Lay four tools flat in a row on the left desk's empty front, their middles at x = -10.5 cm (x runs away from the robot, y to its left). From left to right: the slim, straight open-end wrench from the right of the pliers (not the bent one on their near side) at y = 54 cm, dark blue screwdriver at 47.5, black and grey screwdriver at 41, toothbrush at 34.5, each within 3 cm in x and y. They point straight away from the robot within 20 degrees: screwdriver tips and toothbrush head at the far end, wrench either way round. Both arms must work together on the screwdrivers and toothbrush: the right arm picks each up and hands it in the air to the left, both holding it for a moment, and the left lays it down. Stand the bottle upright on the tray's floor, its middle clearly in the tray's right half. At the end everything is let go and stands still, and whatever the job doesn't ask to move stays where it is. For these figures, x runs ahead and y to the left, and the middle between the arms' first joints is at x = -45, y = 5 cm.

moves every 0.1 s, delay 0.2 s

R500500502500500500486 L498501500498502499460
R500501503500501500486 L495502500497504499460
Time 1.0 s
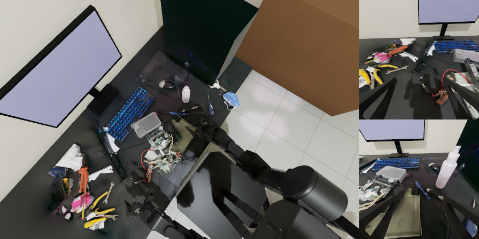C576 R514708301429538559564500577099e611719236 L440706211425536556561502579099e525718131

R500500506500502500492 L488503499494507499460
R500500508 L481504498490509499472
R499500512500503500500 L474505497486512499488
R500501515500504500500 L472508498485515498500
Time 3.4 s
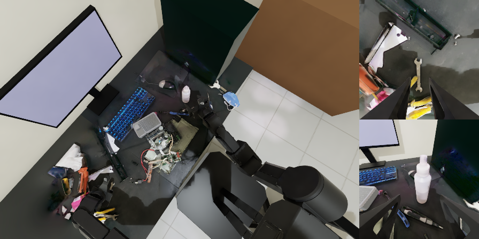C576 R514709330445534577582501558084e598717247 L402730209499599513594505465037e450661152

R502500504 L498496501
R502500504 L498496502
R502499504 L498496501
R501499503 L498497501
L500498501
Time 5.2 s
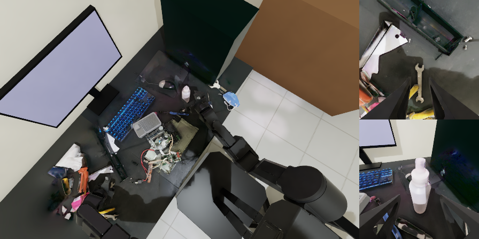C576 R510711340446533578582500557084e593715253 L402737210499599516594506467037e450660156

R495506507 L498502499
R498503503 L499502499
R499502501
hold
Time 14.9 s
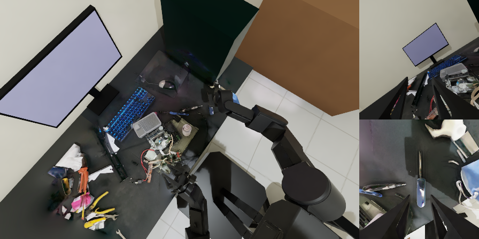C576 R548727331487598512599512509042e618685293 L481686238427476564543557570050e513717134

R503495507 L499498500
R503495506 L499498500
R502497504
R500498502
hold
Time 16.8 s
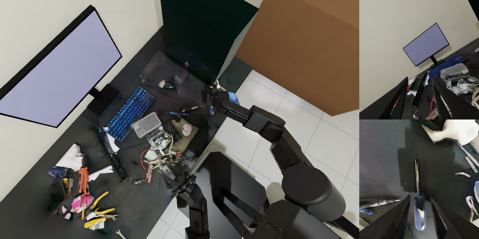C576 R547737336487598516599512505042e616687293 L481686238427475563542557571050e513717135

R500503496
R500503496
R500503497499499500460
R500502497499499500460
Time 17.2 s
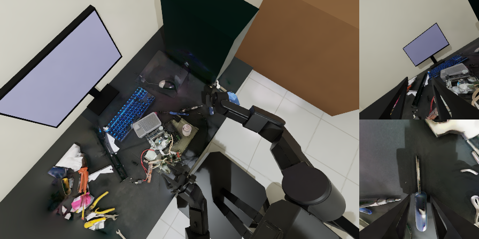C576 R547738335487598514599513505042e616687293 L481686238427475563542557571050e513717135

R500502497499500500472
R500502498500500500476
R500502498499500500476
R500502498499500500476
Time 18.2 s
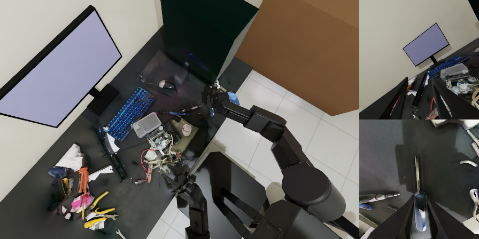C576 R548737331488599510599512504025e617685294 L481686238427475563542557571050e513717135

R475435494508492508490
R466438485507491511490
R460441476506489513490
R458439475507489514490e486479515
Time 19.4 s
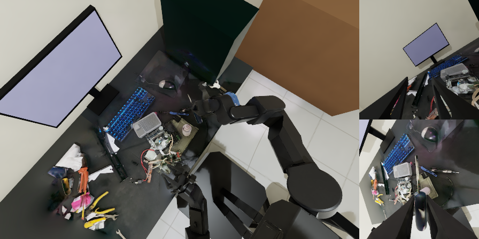C576 R514681306447584513581546537025e602665307 L481686238427475563542557571050e513717135

R452489447503488514490
R452495446504489514490
R453503444503489513490
R454505444503488512490
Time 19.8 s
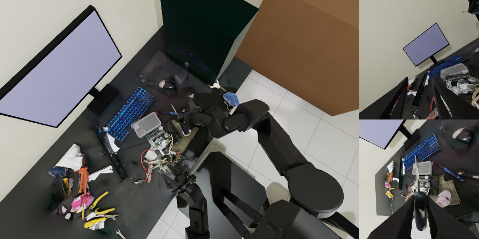C576 R496674290431572509565556552025e587671304 L481686238427475563542557571050e513717135

R455505447502490512490
R455506451502491511490e465534458
R461506457501492509490e471529461
R466508462499494507490
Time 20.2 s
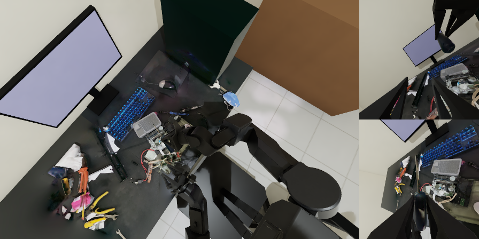C576 R478675269419558501545562564025e572683292 L481686238427475563542557571050e513717135

R477503479501497505490
R483502486501498503490
R491499494
R495499498
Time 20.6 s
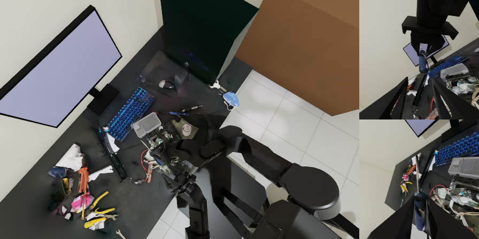C576 R466678256414551494533565568025e565691281 L481686238427475563542557571050e513717135

R497497500
R497497501
R497496501
R497496501
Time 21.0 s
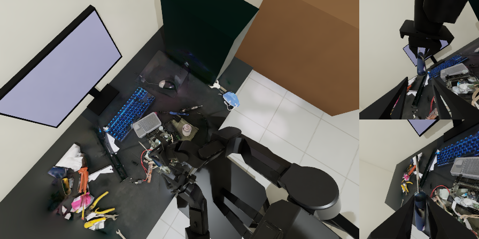C576 R465678254414550494533565569025e564692280 L481686238427475563542557571050e513717135

R498496500
R498496500
R499497501
hold
hold
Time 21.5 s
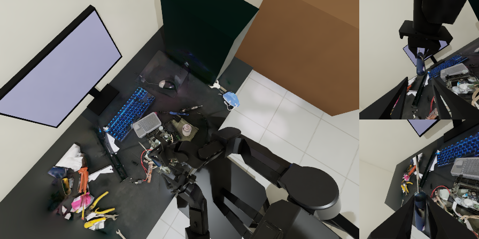C576 R465678254414550494533565569024e563692280 L481686238427475563542557571050e512717135

hold
L496499504
L492498508
L484495515
L479496520
L481497518
L486499513
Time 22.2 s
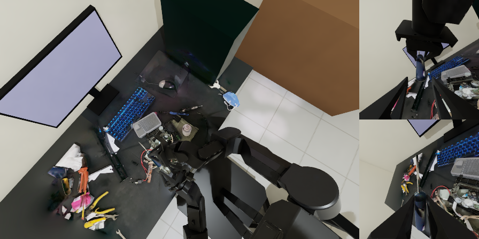C576 R465678254413550494533565569024e563692280 L477684242427475564542557571050e510716138

L493503506
L497504502
L499503501
L500503501
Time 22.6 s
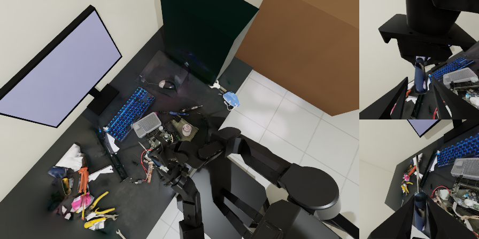C576 R465678254413550494533565569024e563692280 L473682246427475563541557571050e506716143

L500503501
L500503501
L500502500500500500460
L500501500500500500460
L500501500500500500463
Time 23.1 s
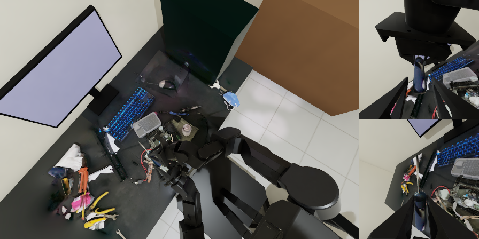C576 R465678254413550494533565569024e563692280 L473683246427475563542557571043e506716143

L500501500500500500474
L500501500500500500474
L500501500500500500474
hold
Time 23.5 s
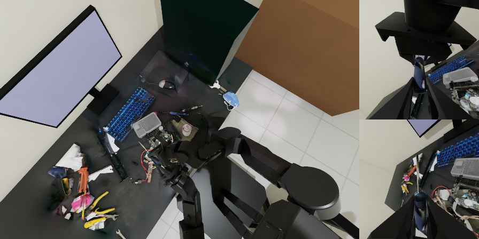C576 R465678254413550494533565569024e563692280 L473683246427475563542557571026e506716143

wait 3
R500500500500500500521
R500500500500500500521
R500500500500500500519
L501498499
L501498499
L501498499
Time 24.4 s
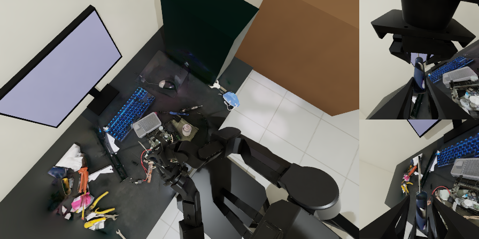C576 R465678254413550494533565569043e563692280 L473684246427475563541557571026e506716143

hold
R505498500 L498504496
R509496501 L497508492500500499490
R515494507501498500500 L492516479499500496490
R520492514503497499500 L489523468499499493490
R526495531506497498492 L485525452500498491490
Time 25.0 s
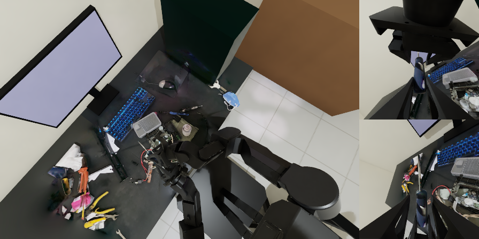C576 R466677253413550493532565569043e564691281 L472685246427476564543555571026e507715141

R529493538507496498492 L485523446501499488490
R529498548508495497495 L484520439501498487490
R526501553509493496500 L484518436501498486490
R524506562510493495500 L485515437502499486490
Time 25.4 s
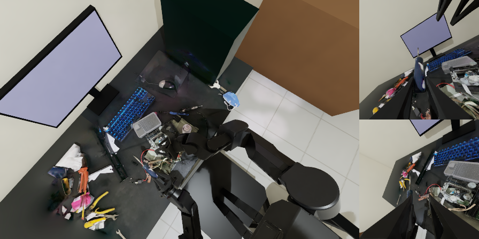C576 R474675262416552489527559576035e574687289 L466696229423489563552547572026e507713125

R522509567511494494500 L485514436502499486490
R523515567511495493500e541481519 L484514436501498486490e505466441
R523517563510494493500e537483514 L485514437501499486490e506462444
R524525556508494494500 L485515438502499486490
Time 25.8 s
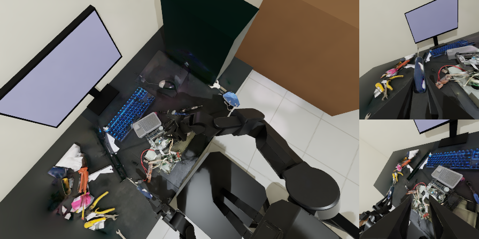C576 R483676280420558484516545588035e590680299 L459705205421506561560530574026e507703102

R528533554509494493500 L484514437500499487490
R531541549509494492500 L483515439500499488490
R533549543508495491500 L483515440500499488490
R534555536508494491500 L483521444498499490490
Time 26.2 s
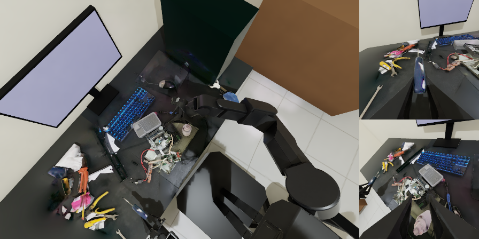C576 R491682298425564483504530595035e601673304 L453714181424523561564511576026e508686082

R535558534509493491500 L482525445497499493490
R536557536509493491500 L485531453497498494490
R537556536509494491500 L487532459496499497490
R536554535509495491500 L491531471497499498490e506500498
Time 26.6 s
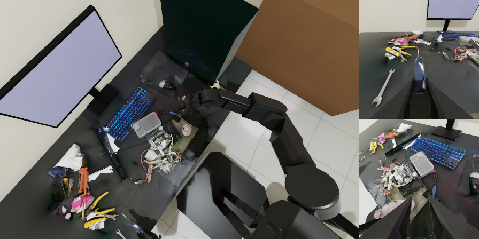C576 R500698309432571482491516598035e609670305 L448721162428532562565499576026e508671071

R536551532508495491500 L492530476496499500490e506506501
R531543528506496493500e505501499 L495524485
R528536525505497494500e504501499 L497521492
R521526518503499496500 L497511500
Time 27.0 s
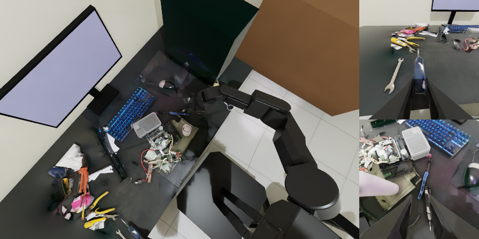C576 R510716319440578484479503598035e612668306 L445732152429535561565499576026e510669069

R516519513502500496500 L496506502
R511511507 L498503501
R508507504 L499503501
R506504503 L499502501
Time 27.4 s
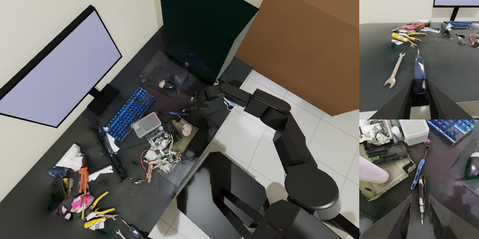C576 R515723325443581486475499597035e612668305 L445736151428535560564500577026e510672070

R506504503 L499502501
R507504503 L499502501
R505503501 L499502501
R504502502
R504502501
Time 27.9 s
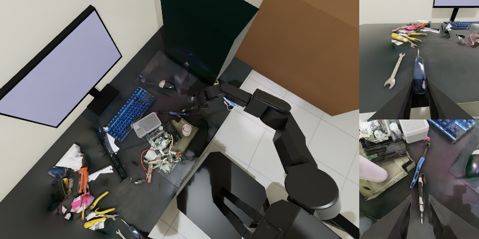C576 R516724325443581486476499597035e612668305 L444736151428535560564500577026e510672070

R504502502
R503501501
R502501500
hold
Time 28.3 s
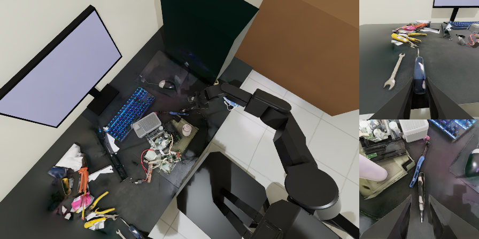C576 R517724325444582487476499597035e612668305 L444736152428534560564500577026e510672071

hold
hold
hold
R500504500 L500501499500500500514
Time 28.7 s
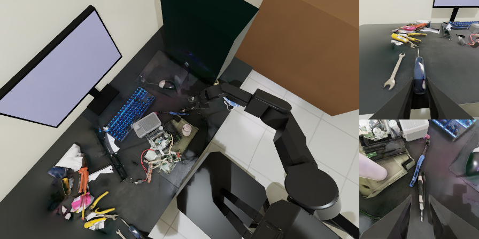C576 R517725325444582487476500597035e613668305 L444736152428534560564500577026e510672071

R500508500 L501501500500500500514
R501518502 L501501500500500500513
R501526501 L499496501
R500530500499499499500 L498493501
R496531496 L499491500
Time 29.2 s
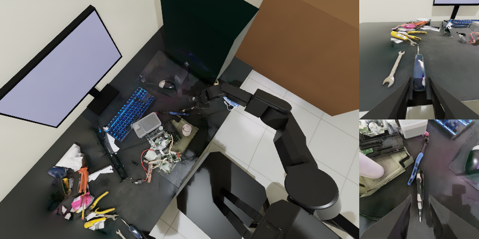C576 R518728327444582488476498597035e612669305 L445738151428536560564500577038e510672071

R494524495 L500488499
R495516497 L502484499
R495508497 L506481499500502500500
R495505496 L508478500500503500500
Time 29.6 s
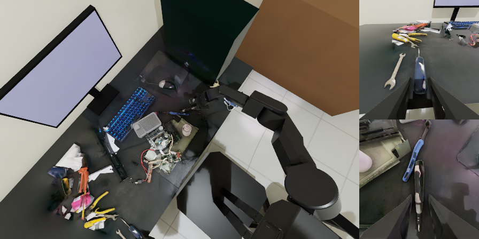C576 R519737328444582487476499597035e610671305 L444736151428534560564501577038e510671070

R493502494 L509473503499505502500
R493502494 L511470506499507503500
R493502494 L512468511499510504500
R493502494 L513468514498512504500
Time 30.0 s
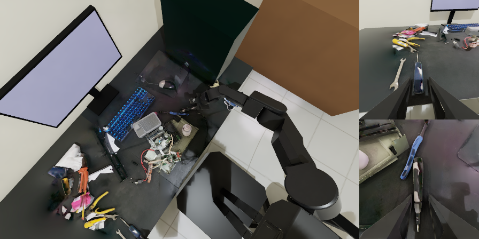C576 R520739329445582487476499597035e609671304 L446728151429534562567502574038e509665067

R494501495499499501465 L513468519498514505505
R497500498500499501465 L513469522497516506505e486477497
R499500501500500500479 L512470526498517506500e484480500
R500499501500500500484 L510471526498516506500
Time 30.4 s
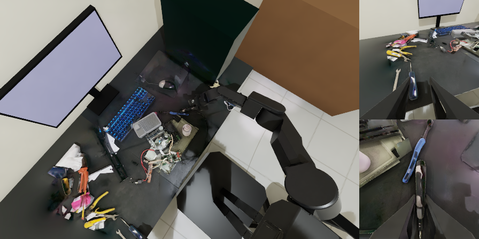C576 R518739327444582486475499597019e608672304 L450717157438532572577509563041e505656065

R499494501500500500484 L509473529497517507500
R500489501500500500484 L507473531497517507500
R499478500 L504472533498517507500
R497466499 L504471535499518508500
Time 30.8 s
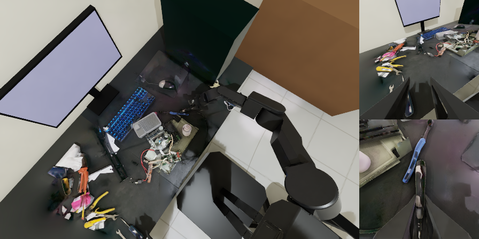C576 R518739327445582486475500597017e608672304 L453708166453531582588518544043e497649067

R493452496503496504490 L505472534498518508500
R488441496504494506490 L505473533498517507500
R478434488506490508490 L505472533498517508500
R471434480507487510490 L504473533499517508500
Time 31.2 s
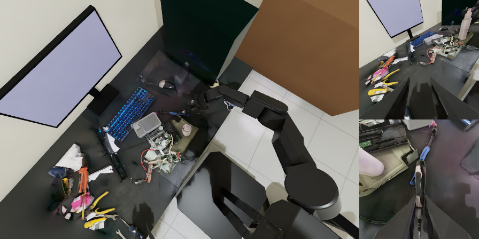C576 R517730323447583483472501596017e610670305 L455699179470531590594528521043e487645071

R468435472506485511490e490493504 L504473533499517507500
R467437470507484510490e484494504 L500474531498515508500
R461435467506484512490 L497475530498514508500
R458435461506483512490 L500476530499514507500
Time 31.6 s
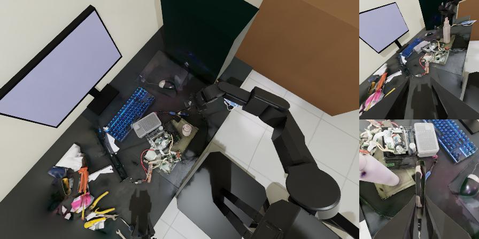C576 R509710317443580481457491590017e608665307 L458689192491533594593537496043e480646077

R463442460506483511490 L501476532500513506500
R467449458507483510490 L502478532500512506500
R471462450506483509490 L506480534500510504500
R473468443506482510490 L508482534500509503500
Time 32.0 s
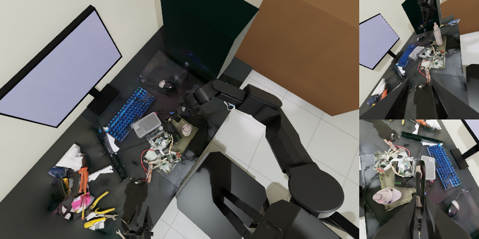C576 R495689304438574475442478578017e598663309 L459681203507537593586545475043e473653085

R478480436507482509490 L513484534501508502500
R480487432507482509490 L515487534501505502500
R482490428506482510490 L518490531501504501500
R483493428505482509490 L520491528502503499500
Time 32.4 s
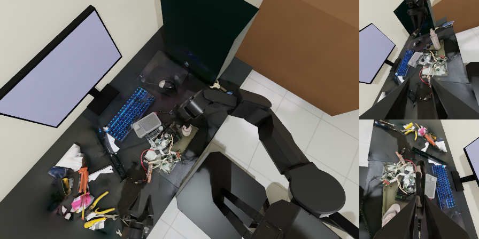C576 R485681284437571468429465562017e587664307 L463676216515539591580549466043e466662097

R488496437504484507490 L517493523
R490498447504487506490 L517493519
R495498464503492505490 L514493513
R497497473501494503490 L511494509
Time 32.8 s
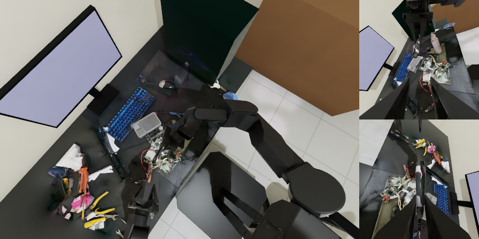C576 R477679260438567460423454543017e575668303 L467675226516539591580549465043e463668107

R500498486501496502490 L508496504
R501498493 L506496502
R502497497 L505495500
R502497497 L504495500
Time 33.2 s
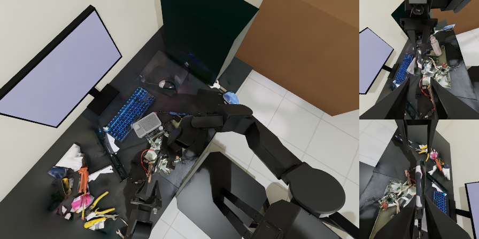C576 R475679252438566457421451537017e570670300 L470674229516539591580549465043e462670111

R502497498 L504496500
R502498498 L504496500
R501498499e500504498 L503497500
L502498500
hold
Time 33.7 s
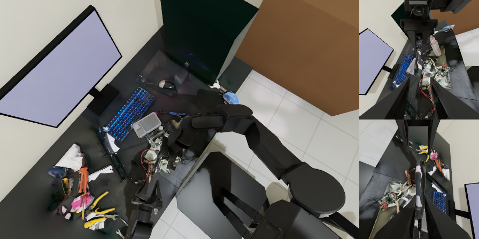C576 R476679251438566457421450536017e570670300 L470673229517538591579549464043e462670111

R500498498
hold
hold
hold
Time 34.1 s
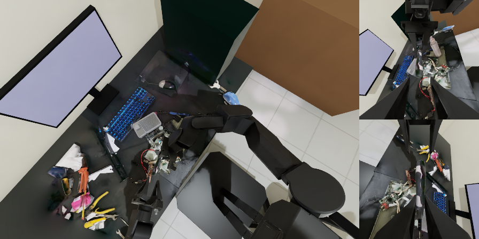C576 R476679251438566457421450536017e570671300 L471673229517538591579549464043e462670111

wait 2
L501502505
L502504511
L504507522500500501500
L503510529
L501510525
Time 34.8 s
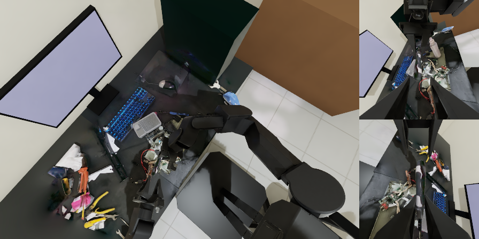C576 R476679250438566457421450536017e570671300 L472673232518538591579550464043e462671114

L499509519
L496506509
L495503504
L495502501
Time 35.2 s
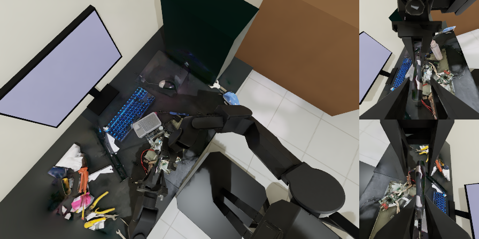C576 R476679250438566457421450536017e570671300 L475676240519537591578550463043e461676122

L495503501
L495503501
L497502501
L499500501500500501460
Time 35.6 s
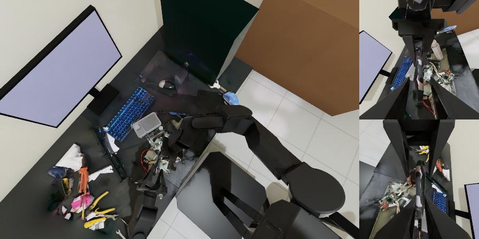C576 R476679250438566457421450536017e570671300 L474676241518538591579550464043e461676123

L500500501500501501460
L500500500500500500471
L500501500500500500480
L501501499500500500480
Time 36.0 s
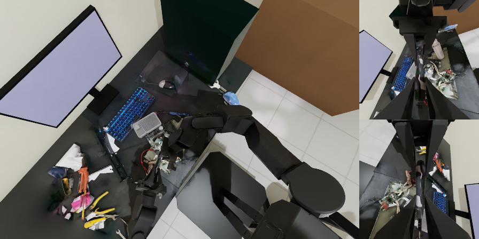C576 R476679250438566457421450536017e570671300 L473676241517538591578551464021e461676123

L501501499500500500480
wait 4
R500500500500500500522
R500500500500500500522
R500500500500500500520
hold
hold
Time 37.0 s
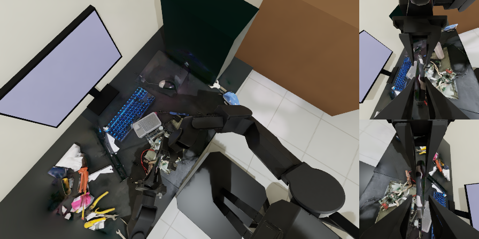C576 R476679251438566457421450536036e570671300 L473676241517538591578551464021e461676123

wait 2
R503497503 L497505496
R506494505 L494508493500498499490
R509492514500503498500 L489515483500493498490
R510491524500505497500 L485519475501489496490
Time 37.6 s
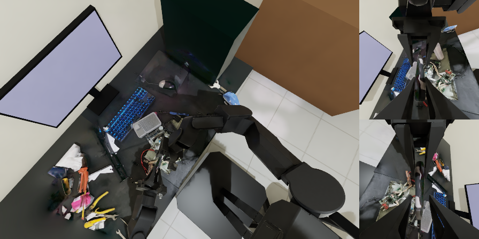C576 R476678250439566456421450536037e570671300 L473677241518537591579550464021e462676121

R510494539500509495492 L488525464502485494490
R509495545500513493492 L491526459503482493490
R505503551499516490500 L495527455503480491490
R502509555498518488500 L496526455504479491490
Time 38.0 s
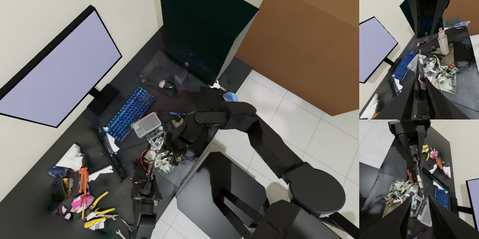C576 R480675256439567458421455543032e574668303 L466686230502534594588545482021e470679109

R499516558497521486500 L498524455504478491490
R499517558497521486500 L498525455504478491490
R499517558497521486500 L498523456505478491490
R499516559497521486500 L495523456505478490490
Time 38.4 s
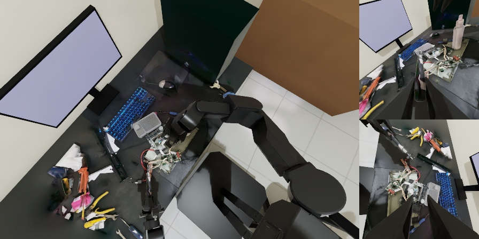C576 R480679273442575468428470562029e579663306 L462698212475531592594532515021e486682092

R500517558497521486500 L497524458505478490490
R501517558496521486500 L495525458505477490490e551512485
R503522552496521486500 L495525458505477490490e552513490
R503526548497522486500e496485504 L493526457505476490490
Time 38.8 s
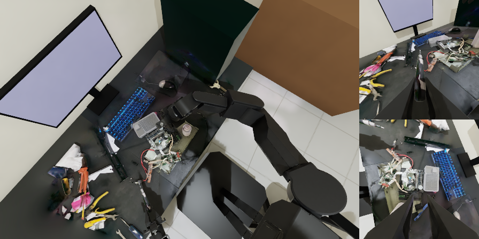C576 R479686292449584478442486581029e578660307 L459709194450531581587518546021e503683081

R505533538496521486500e494488503 L492528458504480491490
R507536535497520485500 L492531458503484493490
R509541531496520486500 L491534461501489495490
R507545524495520486500 L492535465500492496490
